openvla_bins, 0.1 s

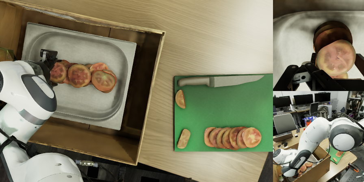R -247 -58 1202, 22 -11 97, 19 -97 -16, 68. Camera 1256, -6 12 -99

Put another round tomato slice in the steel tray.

128 128 128 128 128 128 208
